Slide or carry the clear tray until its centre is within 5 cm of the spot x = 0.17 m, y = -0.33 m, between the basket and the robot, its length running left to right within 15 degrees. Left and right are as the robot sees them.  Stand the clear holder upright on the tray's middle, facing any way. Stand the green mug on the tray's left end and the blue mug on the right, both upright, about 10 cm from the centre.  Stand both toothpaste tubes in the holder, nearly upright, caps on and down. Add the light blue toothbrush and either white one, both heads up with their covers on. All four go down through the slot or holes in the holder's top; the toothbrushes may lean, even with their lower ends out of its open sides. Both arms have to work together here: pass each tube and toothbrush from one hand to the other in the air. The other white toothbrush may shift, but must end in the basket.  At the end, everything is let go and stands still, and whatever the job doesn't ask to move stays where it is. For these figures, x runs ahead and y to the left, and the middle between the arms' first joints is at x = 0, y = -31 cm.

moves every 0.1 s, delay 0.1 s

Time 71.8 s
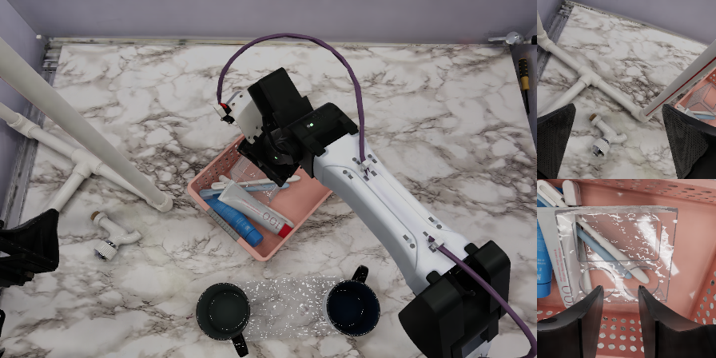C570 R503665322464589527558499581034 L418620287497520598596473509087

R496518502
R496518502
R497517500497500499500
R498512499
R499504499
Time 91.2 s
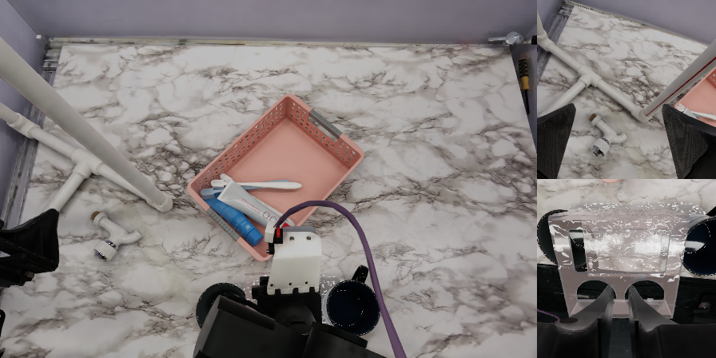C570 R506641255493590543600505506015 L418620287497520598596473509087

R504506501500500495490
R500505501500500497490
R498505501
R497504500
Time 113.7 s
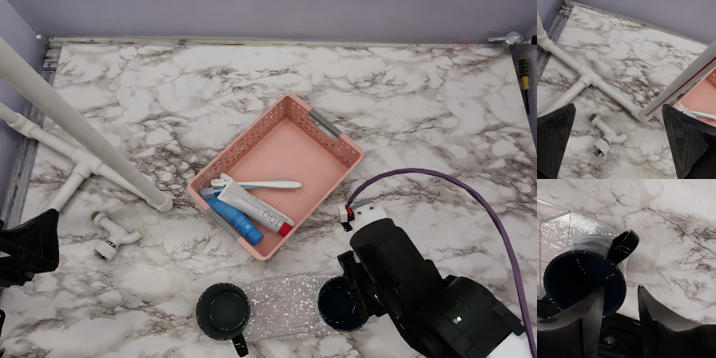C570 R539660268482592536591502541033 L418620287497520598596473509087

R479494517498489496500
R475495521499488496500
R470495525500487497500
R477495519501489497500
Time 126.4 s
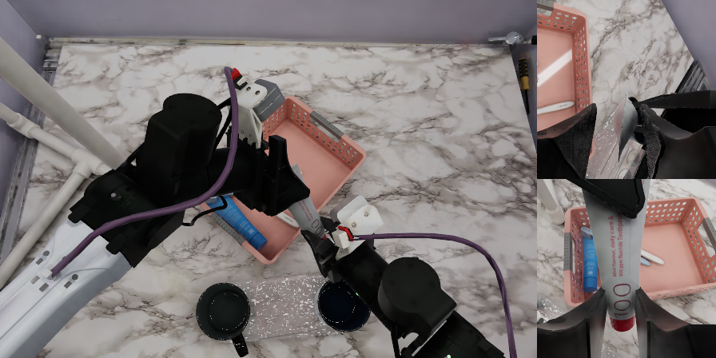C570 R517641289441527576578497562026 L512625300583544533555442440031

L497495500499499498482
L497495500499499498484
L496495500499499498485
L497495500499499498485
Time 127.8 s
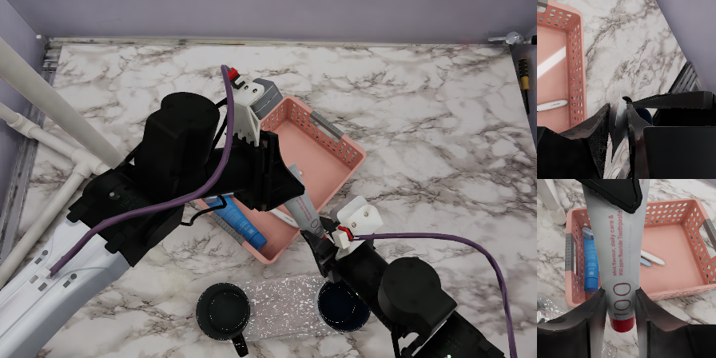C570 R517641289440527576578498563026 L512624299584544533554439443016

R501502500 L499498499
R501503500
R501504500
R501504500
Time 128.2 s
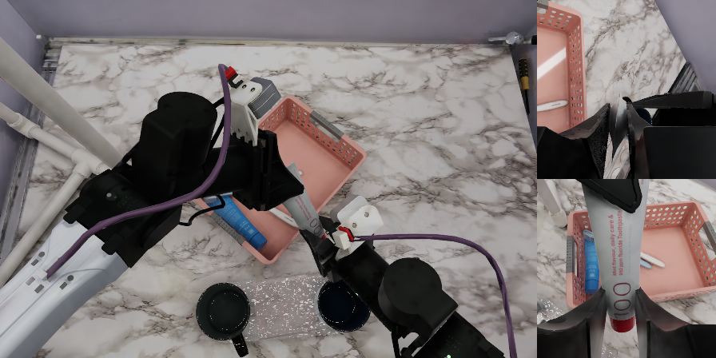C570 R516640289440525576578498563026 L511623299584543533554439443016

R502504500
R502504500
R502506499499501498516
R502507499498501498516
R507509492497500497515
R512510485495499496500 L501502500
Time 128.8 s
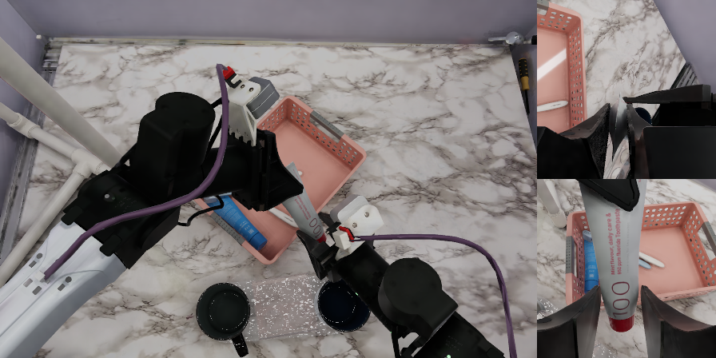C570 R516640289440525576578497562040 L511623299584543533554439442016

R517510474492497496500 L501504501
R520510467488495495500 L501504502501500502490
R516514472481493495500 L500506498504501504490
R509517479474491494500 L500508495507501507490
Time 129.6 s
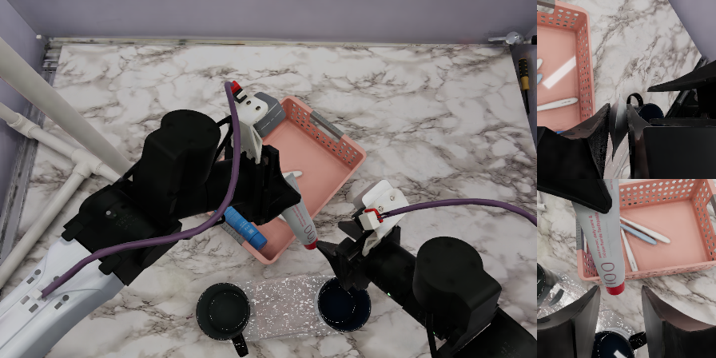C570 R523635285438543566575510565041 L511626295581546536557450435016

R496512493470490497500 L502509460521506518490
R493513496472490498500 L501512462520506518490
R493514493478492498500 L498514476514503515490
R491518494480493499500 L498514476514503515490
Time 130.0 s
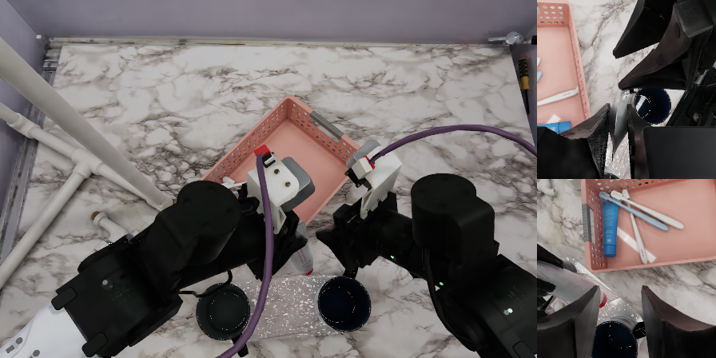C570 R522635288436557551572523565041 L513626279580547538554472421016

R488520495480493499500 L499514474515503515490
R489516497484494500500 L498513479512502513490
R485522500483494500500 L500511476512503512490
R481527500482494500500 L500509479512503512490
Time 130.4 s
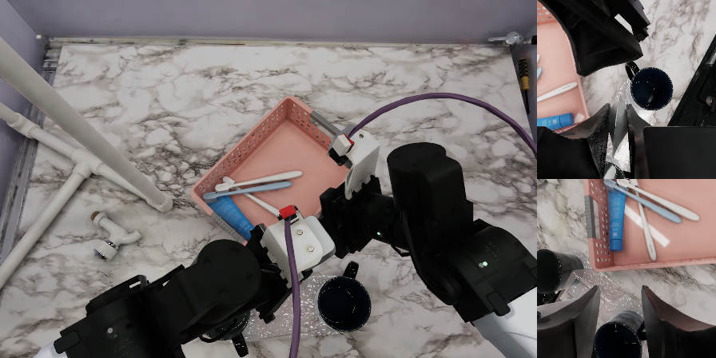C570 R519639290435564541570530565041 L514628269578550538551487415016

R474531504482494501500 L497510488509501510490
R469535506483495501500 L498508493506500508490
R473531502486495502500 L497507500503499505490
R470528502490495503500 L496507504502498504490
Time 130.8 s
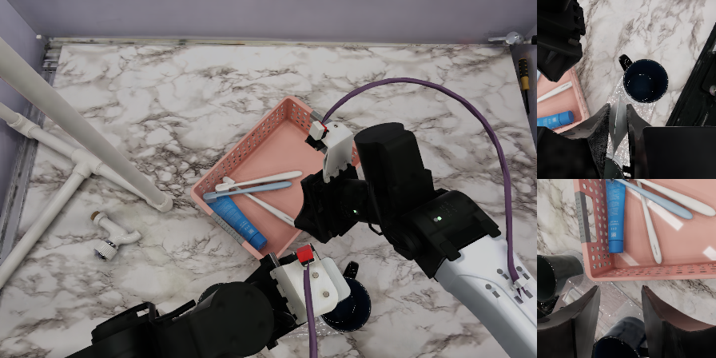C570 R514649295435570530570538561041 L515629264577551539548496412016

R468526504492495504500 L497506503502499504490
R466528506492496503500 L497506502501499504490
R466533505491495503500 L497504502501499503490
R467535504491496502500 L497504502501499503490
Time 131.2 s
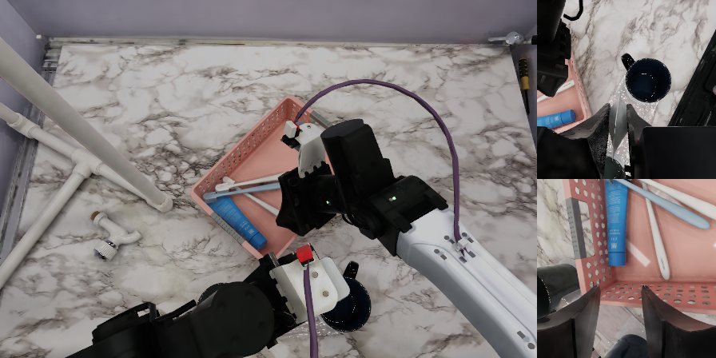C570 R507659298435572524569542559041 L514629264576551540548497413015

R469533503492496502500 L498504502501499503490
R475523500493496503500 L499504501
R478519500494496503500 L500503501
R480515499494497503500 L501502500
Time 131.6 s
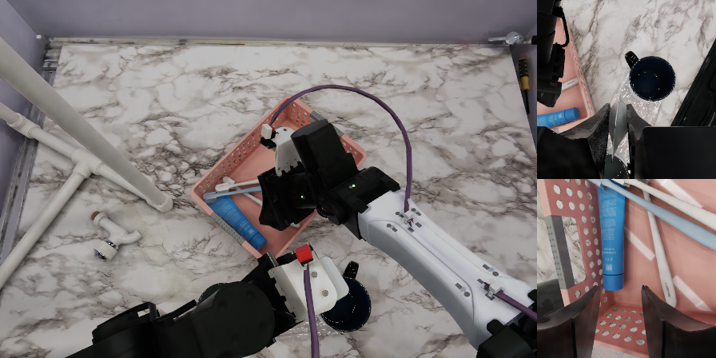C570 R500669301435574519568545558041 L513630265575552541549499413015

R481515499495497503500
R482516496494496502500
R485515494494496502500
R486512494494496502500
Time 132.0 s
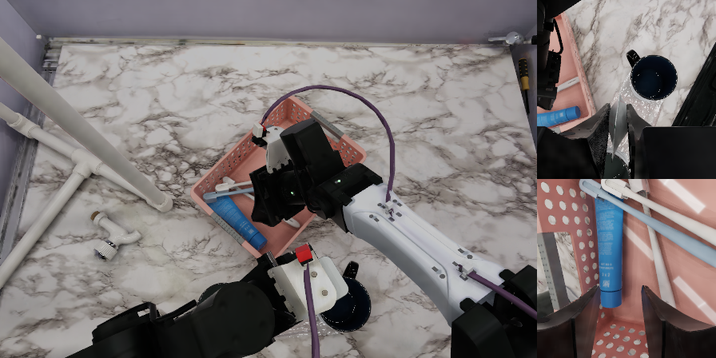C570 R496673303435574517568546557041 L513630265574553542550499413015

R488510494494497502500
R488509493494497502500
R488510493494497502500
R489510492494496502500
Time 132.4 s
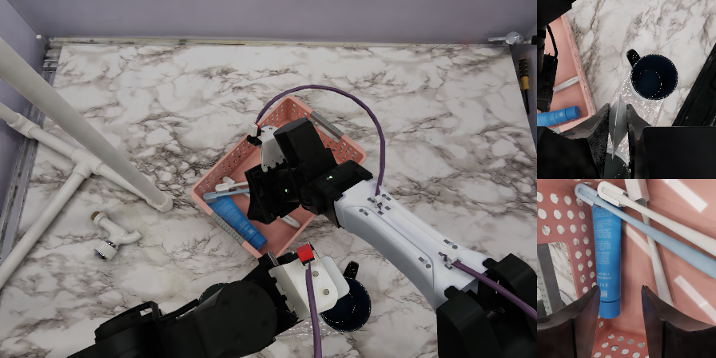C570 R494675304435574516568547557041 L513631265574553542550499413015

R490509491495496502500 L500498500
R492507491495496502500 L501497500
R493504490495497502500 L501498500
R494504490495497502500 L501498500
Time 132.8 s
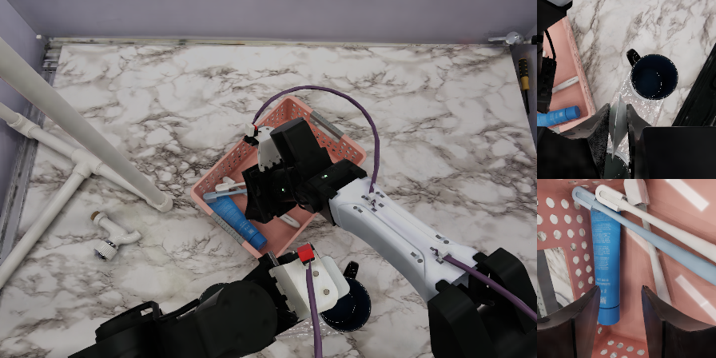C570 R493677305435574516568547557041 L513631265574553542550499413015

R494504490495497502500 L500498500
R494504490495497502500 L500498500
R495504491496497502500 L501498500
R497503493497498501500 L501498500
R499501496 L501498500
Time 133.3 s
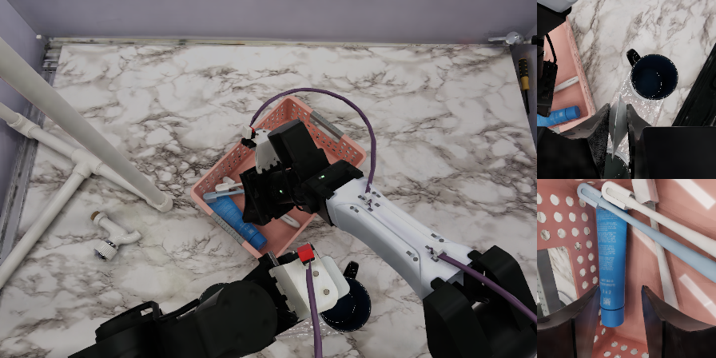C570 R492678303433574512566550557041 L513631265574553542550499413015

L501498500
L501498500
L500498500
L500498500
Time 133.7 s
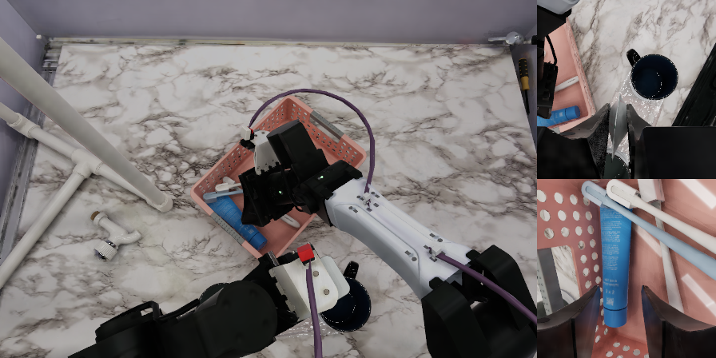C570 R491678302433573511565551557041 L513631265574553542550499413015

L501498500
L501498500
R497505500501501500500 L502500500501500499490
R493509501501502500500 L503501501502500498490
R491511500 L502505500
R492514499 L501508501
R494515500 L500512500
R496514501 L499516499
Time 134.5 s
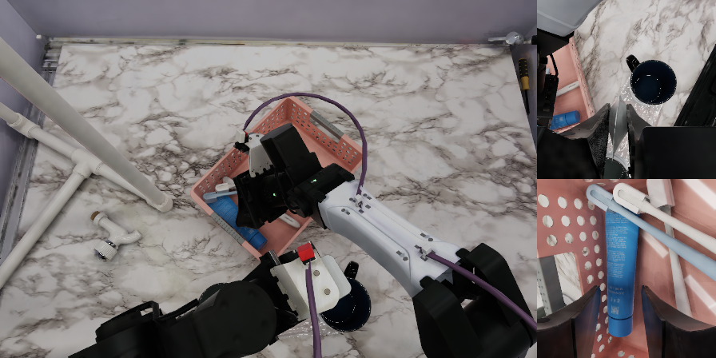C570 R488679302432572510564552557041 L515630266575551542550499413015

R498516500501502498500 L499518499
R499517499501502497500 L499519500501500500490
R501515499501502497500 L500524500
R503513500501502497500 L501527501501500499490
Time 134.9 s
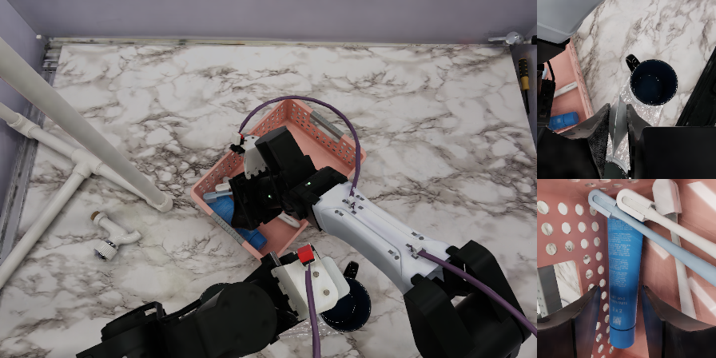C570 R486681301431572510563553557041 L515632266575550542550499413015

R504511501501502497500 L501531501
R505510501501502497500 L501534500
R505510501501502497500 L500534500501500501490
R505510501501502497500 L499534499
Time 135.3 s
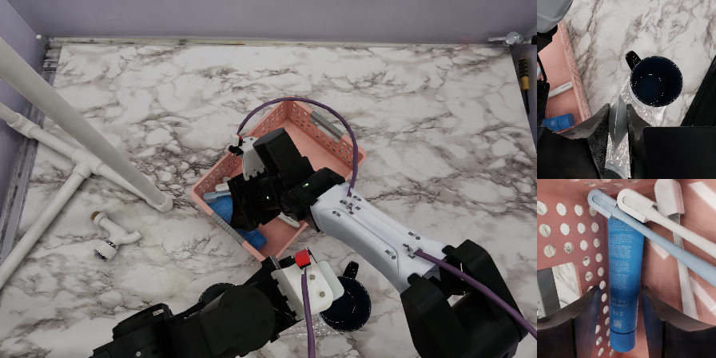C570 R486681301431572510564552557041 L516638266577548543549499413015

R505509501501502498500 L495540498499500505490
R504507500 L493540497497500507490
R502504500 L491544496496500509490
R502503500 L489547495495499510490
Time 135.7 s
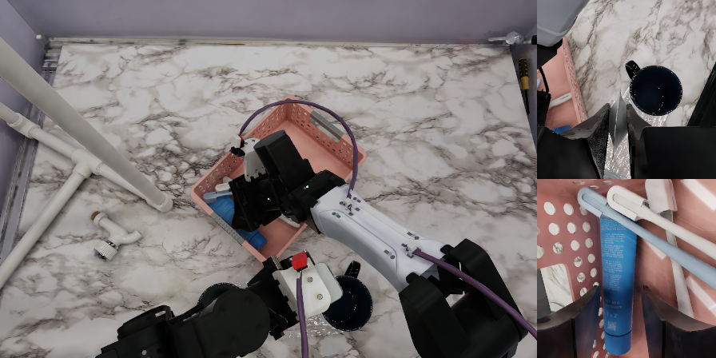C570 R486683301432573512565551556041 L517639267579542544549499413015

R503503499 L490546495495499510490
R503503498 L492534496497500507490
R503503498 L494525497498500504490
R503503498 L494525497499500504490
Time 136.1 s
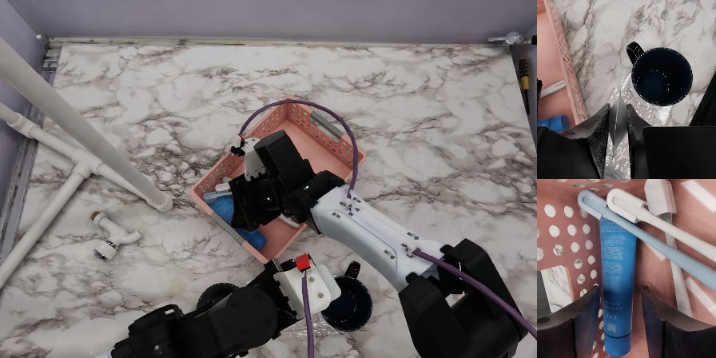C570 R486683302432572513565551556041 L516647266576549543549499413015

R503503498 L494525497498500504490
R503503498 L494523497498500504490
R503503498 L494519497499500503490
R503503498 L494517497499500503490
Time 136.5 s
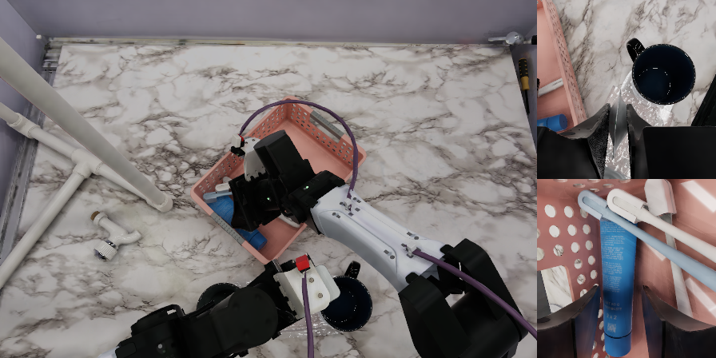C570 R486683302432572513565551556041 L516649266576550543549499413015

R503503498 L494517497499500503490
R503503498 L494516497499500503490
R503503498 L495515497499500503490
R503503498 L497510498
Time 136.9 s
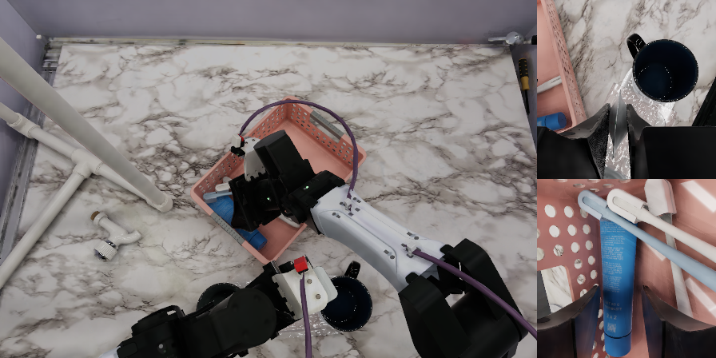C570 R486683302432572513565551556041 L515651266575551543549500413015

R503503498 L499504499
R503503498 L499503499
R503503498 L499503499
R503503498 L499503499
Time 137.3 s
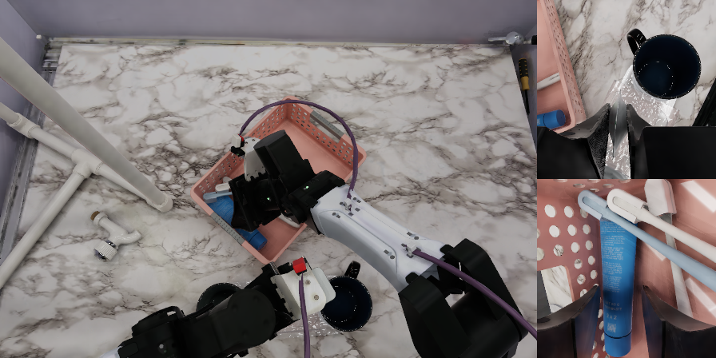C570 R486683302432572513565551556041 L515652265575551542549500413015

R503503498 L499503499
R503503498 L499503499
R503503498 L499503500
R503503498 L499503500
R503503498 L499503500
R503503498 L499503500
R503503498 L499502500
R503502498499499498460 L499502500499500501540
R503502498499499498460 L499502500499500501540
R503501498499499498474 L498504499499500502535
R503501498499500498476 L496502499
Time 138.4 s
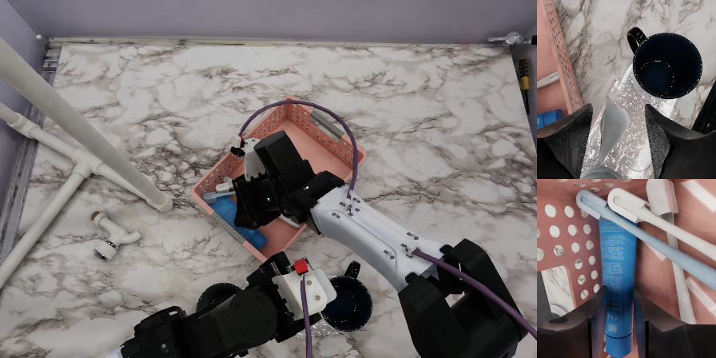C570 R486683302432572512565551556025 L515653265574552542549500413053

R505501496498500497476 L489496493498500502500
R506502494497499496476 L482492488498500503500
R509498492493500493490 L476483483495501502500
R512494490490500490490 L472473480493501499500
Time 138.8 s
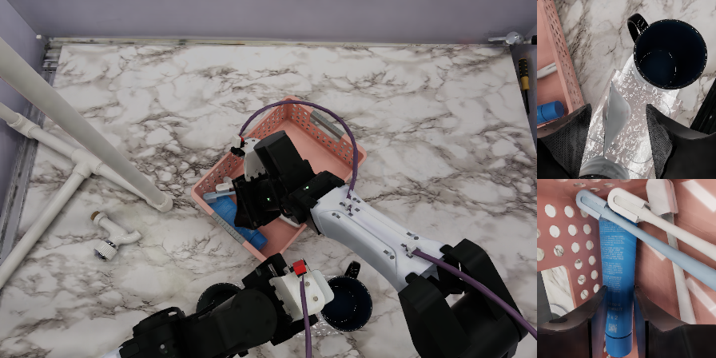C570 R486683301432573512565551556025 L512655264572556541549501413054

R513489490487500488490 L473465485487501497500
R511484492486500488490 L476463489480500495500
R511482491485500487490 L480458500475499494500
R511480489484500486490 L484453505472498492500
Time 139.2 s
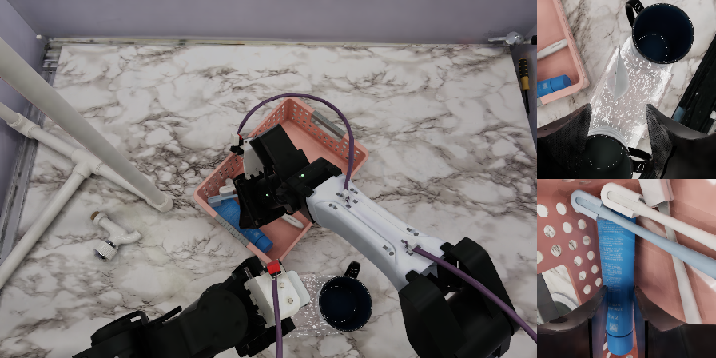C570 R489682300441581505571549550024 L504648262572559536550492413054

R511480487484500487490 L485451507472499492500
R510479487484500487490 L486455507472500493500
R509481488487500490490 L488467502476502495500
R507481489488500491490 L488469503477502495500
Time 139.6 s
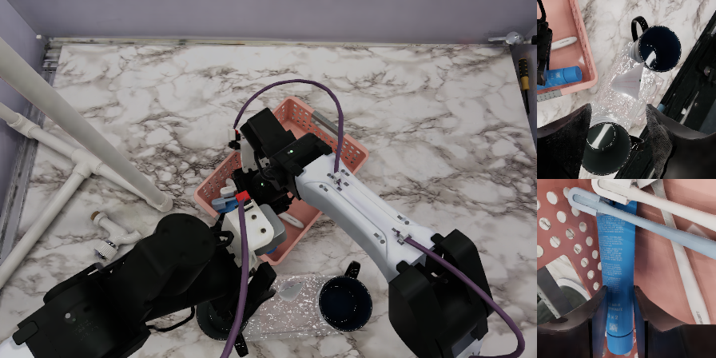C570 R492678298452588493578546543024 L499634270574562527554471421054

R506481489489500492490 L488467505478502494500
R505480491489500493490 L488461512479500493500
R502480494491500495490 L489460518483499493500
R500480496493500497490 L490462518486499493500
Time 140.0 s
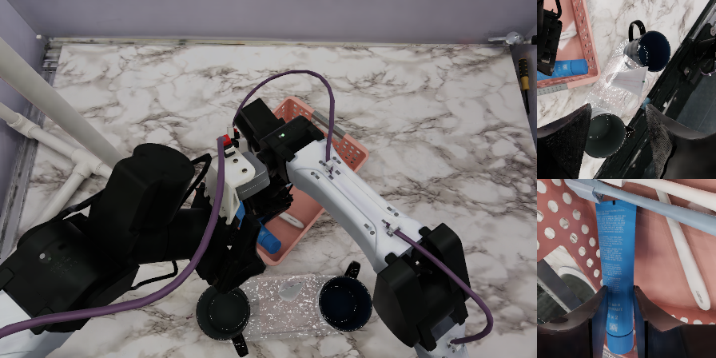C570 R494676297461591484582542539024 L496627277574564518556456429054

R498480498495500498490 L492463519488499494500
R497482498496500499490 L494469512491499494500
R500481494495500499490 L494472509493500495500
R504480490494501498490 L494475505494501495500
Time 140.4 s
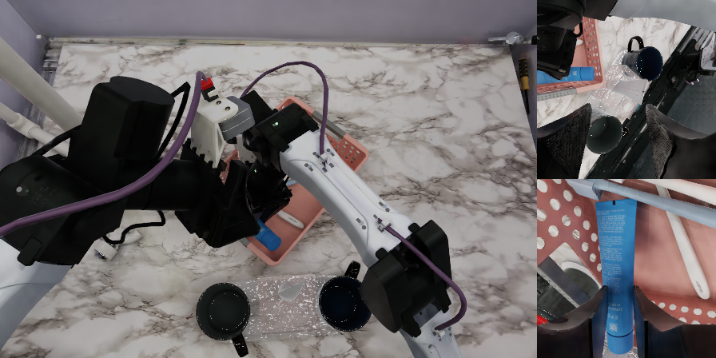C570 R494674298465591480584540537024 L494619287575564516557448437054

R508478485494500497490 L496476502496501495500
R511477483494501497490 L498481500498501495500
R510473484496501499490 L499486494499502496500
R509469485499501502490 L500486493499502496500
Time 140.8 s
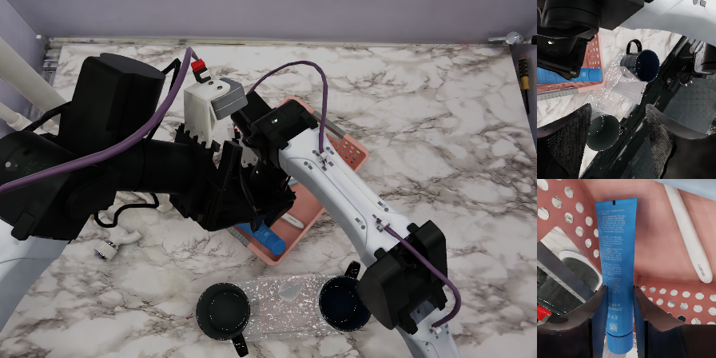C570 R496673295469592475586538535024 L493617290576563515558445440054

R507467488500501504490 L500486494500502496500
R505460490503501506490 L500486494500502496500
R500457495505501508490 L500486494500502496500
R500459494505500507490 L500486495500502497500
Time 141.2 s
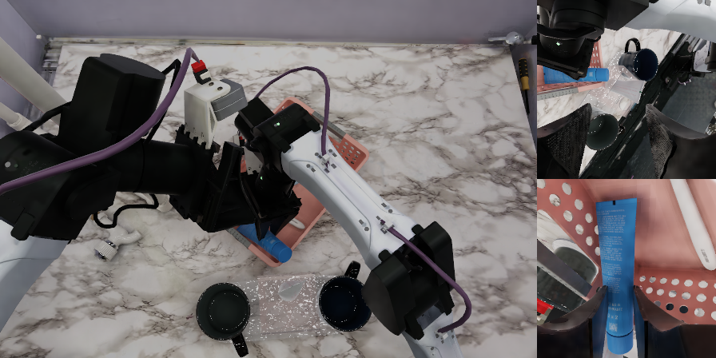C570 R499671291472592471587537533024 L493616289576563514557444440054

R499463495505500507490 L500489496
R500466495504500507490 L500493497
R501467494504501507490
R500466496504501507490
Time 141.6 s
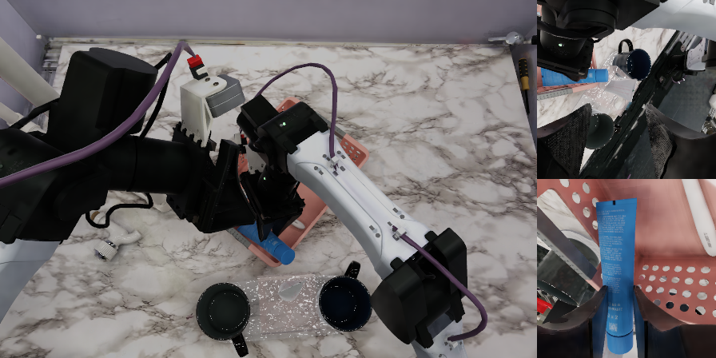C570 R500668290471592473586537534024 L493613288578561513555443439054

R498467497504501507490
R496469499504500507490
R496471499504500507490
R496472499504500507490
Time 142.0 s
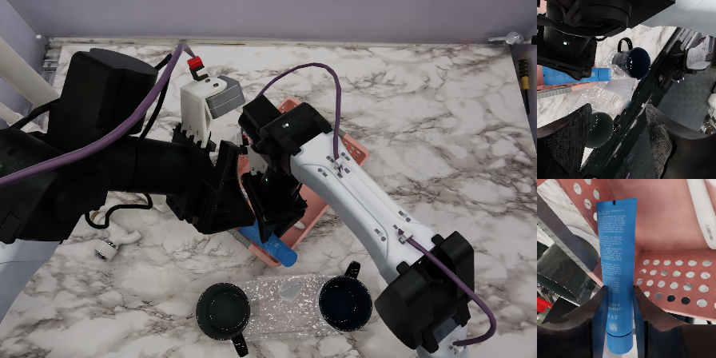C570 R501667289471592473586538534024 L493613288578561512555443439054

R496472499504501507490
R496472499504501507490
R496474499503501506490
R496480498502501505490
R497490498500501503490
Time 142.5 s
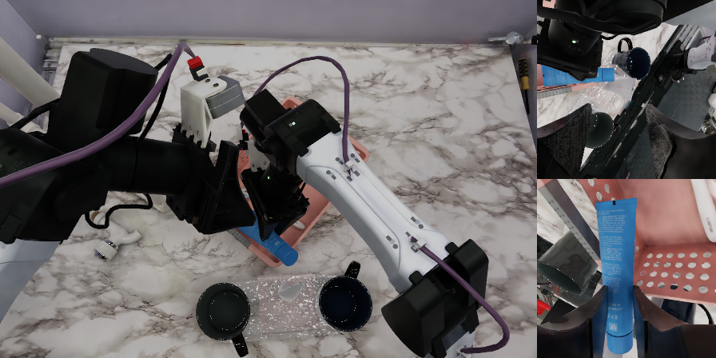C570 R500661289468592477585539536024 L493613288578561512555443439054

R497498498
R498501499
R498501499
hold
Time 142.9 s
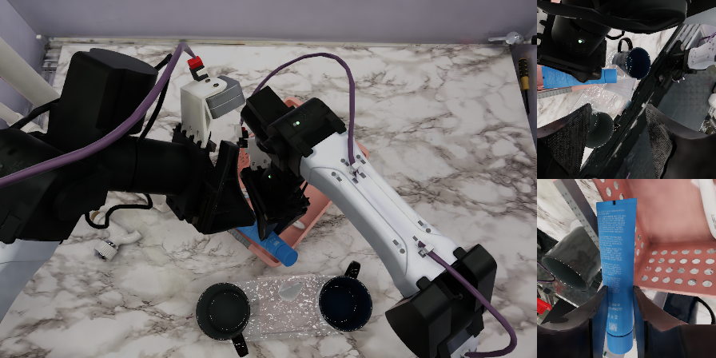C570 R500659289465591478584541536024 L493613288578561512555443439054

hold
hold
hold
hold
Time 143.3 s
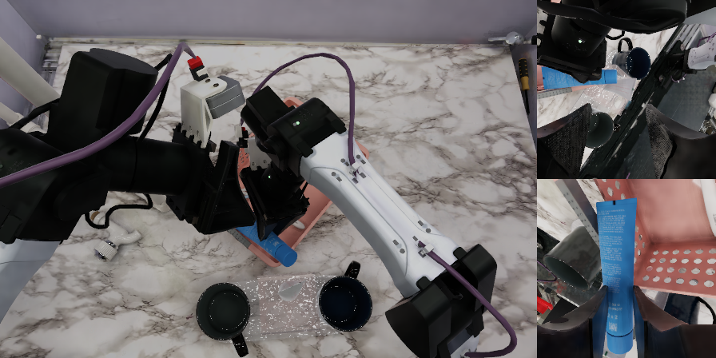C570 R500659289465591477584541536024 L493613288578561512555443439054

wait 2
R500502501
R500502501
R500502501
R500503500
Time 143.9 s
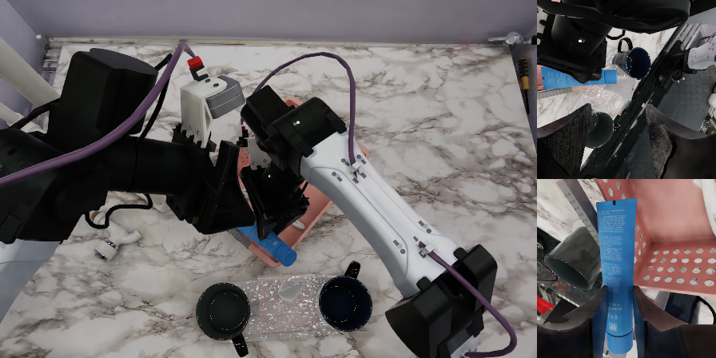C570 R500659289465591478584541536024 L493613288578561512555443439054

R501504500
R501504500
R501504500
R498502505505499505490
R495499510510499510490
R496494511515498515490
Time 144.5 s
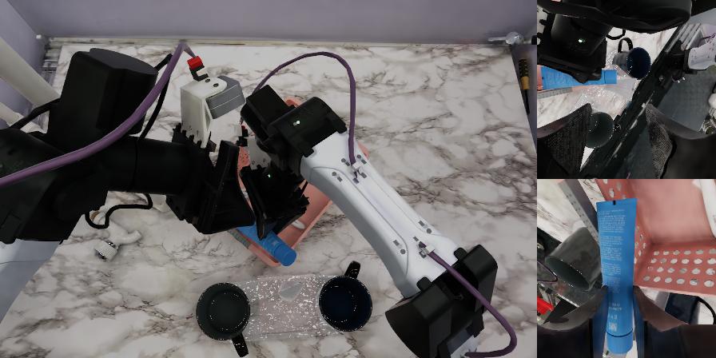C570 R499660289465591478584541536023 L493613288578561513555443439054

R498481513521498520490
R499468515526498524490
R500464516528498526490
R499466517528498526490
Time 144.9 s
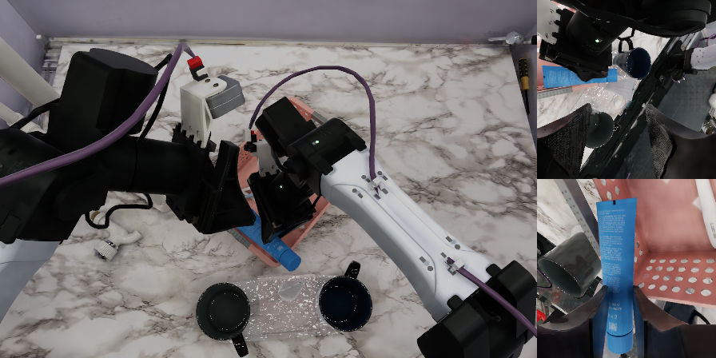C570 R501660288455588488579546540023 L493613288578561513555443439054

R499471517528498525490
R500473516527497525490
R500473515528497525490
R500469515529497525490
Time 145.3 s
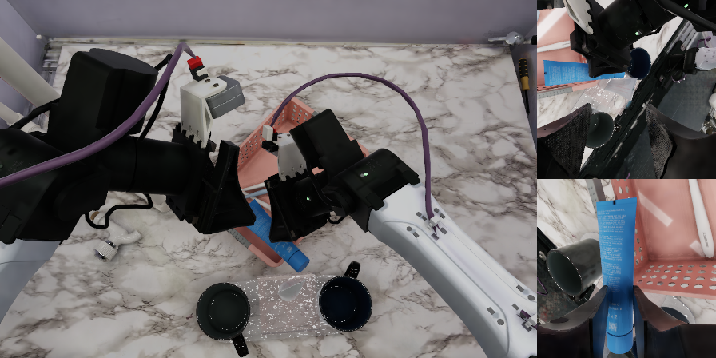C570 R504655288440580504571551548023 L493613288578561513555443439054

R499467516530497525490
R499465516530497525490
R499465516531497525490
R501465514531497525490
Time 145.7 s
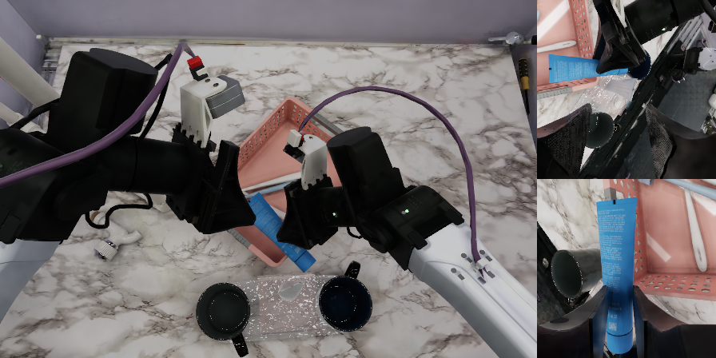C570 R507651288427566517562553558023 L493613288578561513555443439054

R501464513531497525490
R501461513532497525490
R502459513532498525490
R503459511532498525490
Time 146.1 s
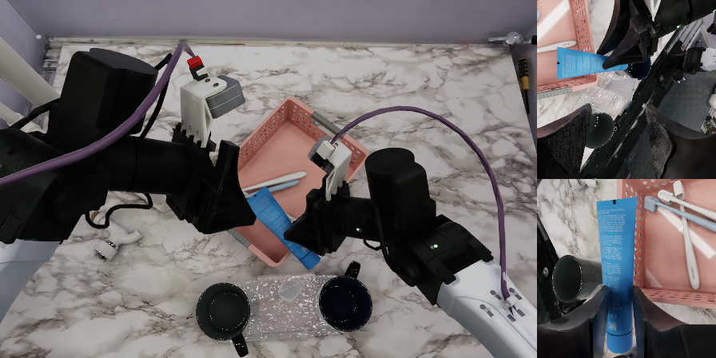C570 R509648289417548528553551568023 L493613288578561513555443439054

R504458510532498525490
R505456508532498525490 L500500501
R505454507532499525490
R507456504531499523490 L509501513501499499500
